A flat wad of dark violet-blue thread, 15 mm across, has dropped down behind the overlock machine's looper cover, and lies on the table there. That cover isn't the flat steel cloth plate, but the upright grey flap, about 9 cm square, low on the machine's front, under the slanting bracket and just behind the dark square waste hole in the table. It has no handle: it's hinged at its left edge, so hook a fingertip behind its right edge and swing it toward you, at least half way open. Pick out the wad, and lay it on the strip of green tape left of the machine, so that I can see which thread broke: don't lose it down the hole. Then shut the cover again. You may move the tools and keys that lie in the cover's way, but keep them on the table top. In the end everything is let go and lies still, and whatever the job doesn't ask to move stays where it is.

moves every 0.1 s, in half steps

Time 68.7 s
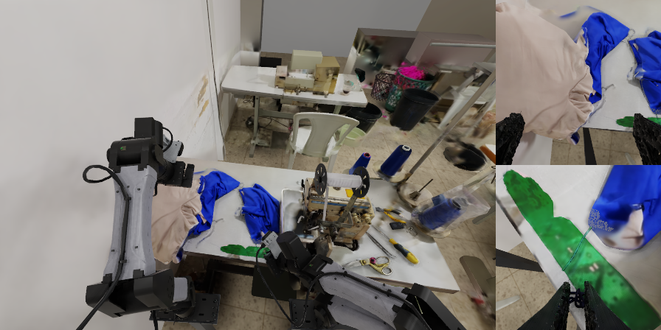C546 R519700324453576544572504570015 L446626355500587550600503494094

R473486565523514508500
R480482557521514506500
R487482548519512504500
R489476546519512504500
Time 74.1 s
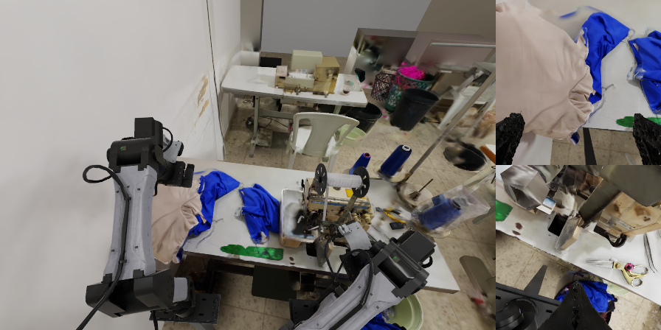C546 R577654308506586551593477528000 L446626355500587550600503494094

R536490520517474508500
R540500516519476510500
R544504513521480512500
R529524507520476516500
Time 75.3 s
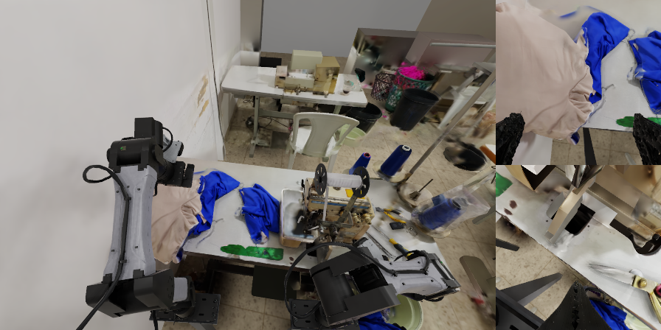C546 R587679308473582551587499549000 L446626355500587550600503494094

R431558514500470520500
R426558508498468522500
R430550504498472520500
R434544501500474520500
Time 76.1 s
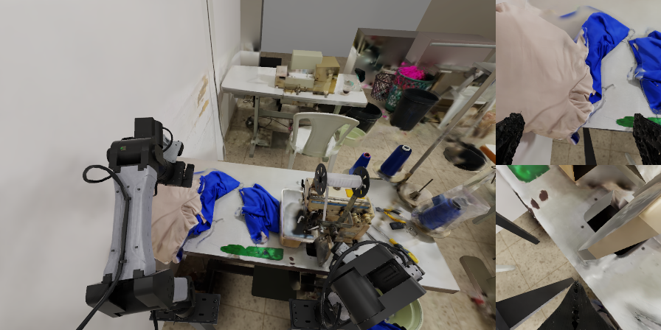C546 R575694311454580539572508569000 L446626355500587550600503494094

R446510502506490517500
R446504502508494519500
R448500504508496521500
R448498506509498523500
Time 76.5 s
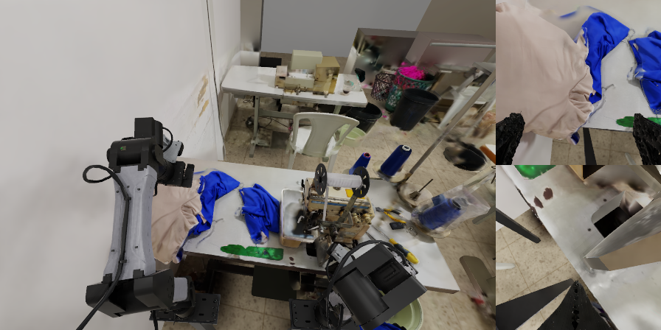C546 R572697311453579538570507571000 L446626355500587550600503494094

R446498506511496523500
R446496506509498523500
R450492504508498521500
R456490503506500521500
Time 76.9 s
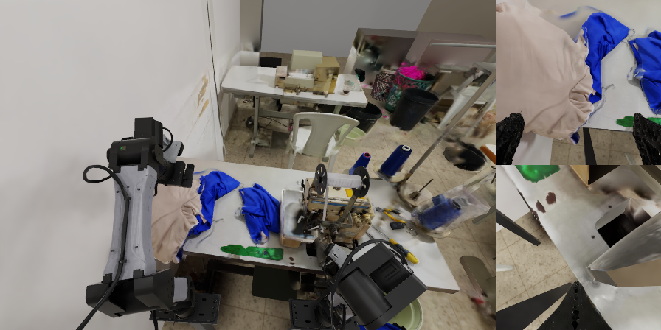C546 R570698312451578539568506573000 L446626355500587550600503494094

R460488500504502520500
R460488498504502520500
R457488497502500522500
R457488497502500522500
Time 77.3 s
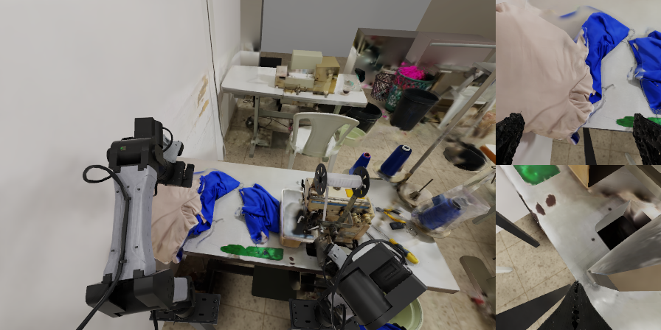C546 R569698312450577540568506573000 L446626355500587550600503494094

R463488496502500520500
R471488495500500516500
R477490494499500512500
R485494496499500508500
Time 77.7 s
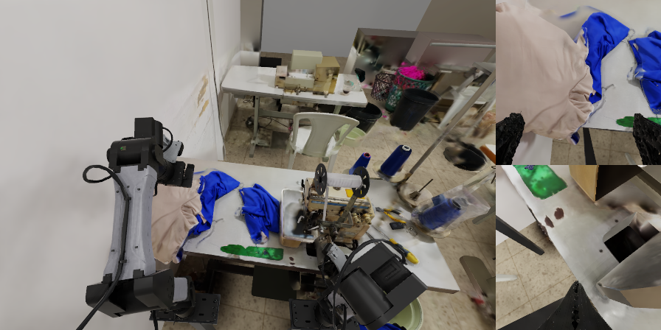C546 R566697312446573542568509573000 L446626355500587550600503494094

R491496495
R496498496
hold
hold
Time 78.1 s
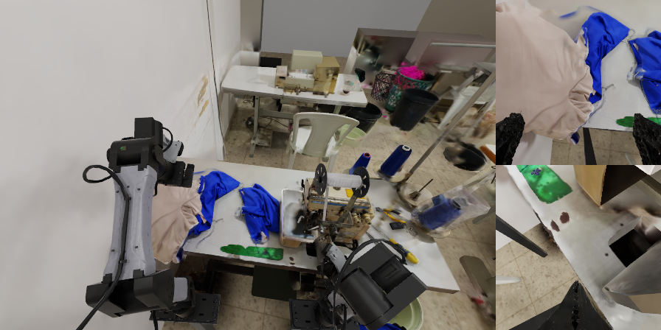C546 R565696312444572541568511573000 L446626355500587550600503494094

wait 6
R502500516508504497500
R499498530516508496500
R501498546524512495500
R508496557529516493500
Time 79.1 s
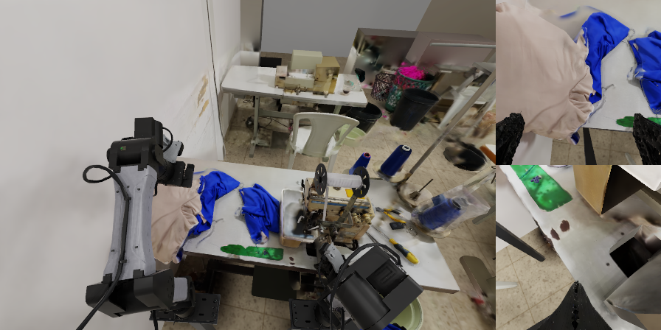C546 R563696314444569545569508572000 L446626355500587550600503494094

R536490554532526494500
R561484545532532496500
R574486534530536499500
R576492528528536499500
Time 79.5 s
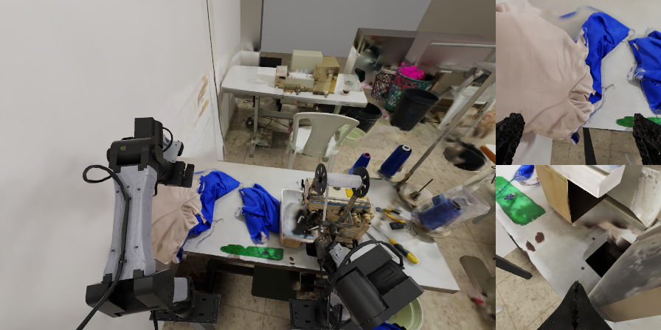C546 R568695318451562561580505560000 L446626355500587550600503494094

R576496528526526495500
R580498531523522491500
R581498537523514491500
R585496545525508489500
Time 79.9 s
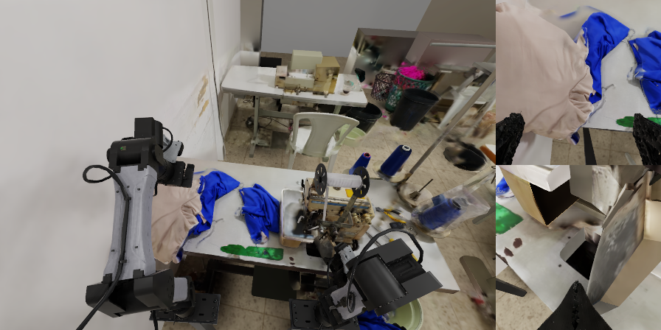C546 R574696320454555570586507551000 L446626355500587550600503494094

R580496553527504493500
R573496558530502495500
R563496563530498497500
R556494566532496496500
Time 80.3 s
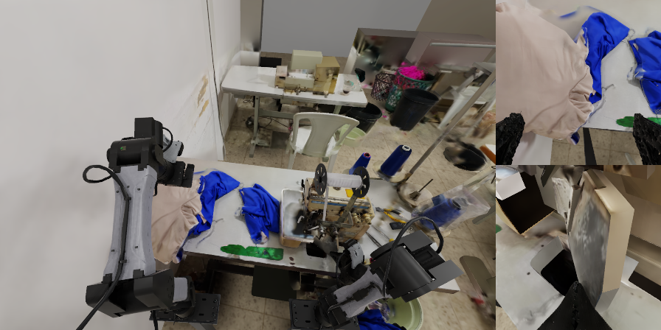C546 R581697327451546574586508551000 L446626355500587550600503494094

R547494561528496497500
R538492552526500497500
R531492543522500496500
R526492537518502496500
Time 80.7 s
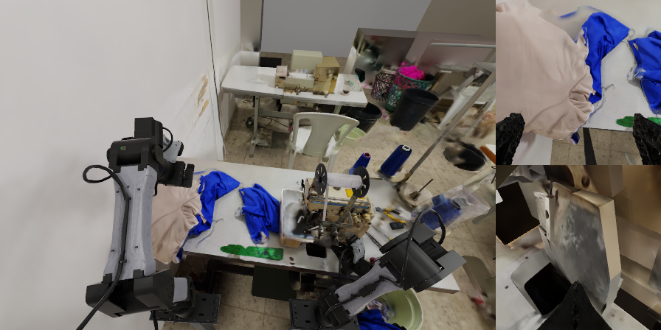C546 R583696332448539577584506554000 L446626355500587550600503494094

R526492533515502494500
R525494529511502495500
R527496527509502495500
R527496525509502495500
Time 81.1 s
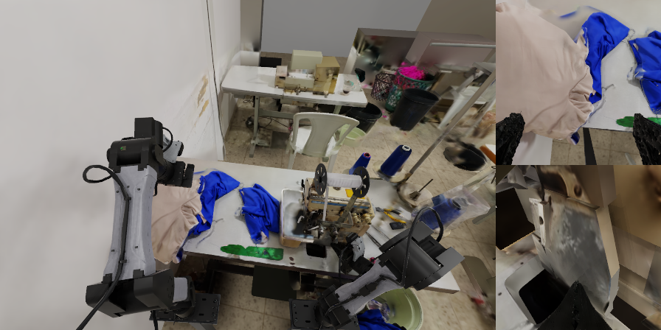C546 R583696334448537577584506554000 L446626355500587550600503494094

R528492497499508492515
R531488472490512487515
R529488475490510487511
R529486469488510481520
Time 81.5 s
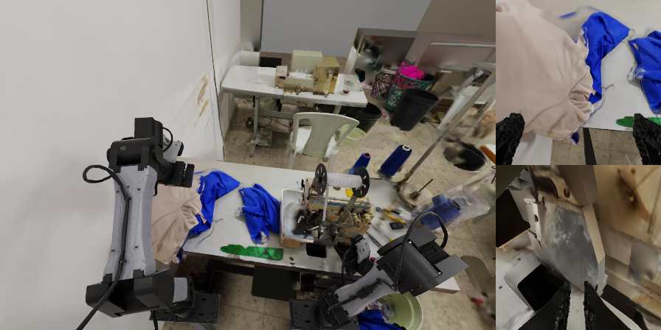C546 R587694331454540579587505548019 L446626355500587550600503494094

R512490462482508486520
R508492467483506490510
R508490465483508490522
R508490465481510490521
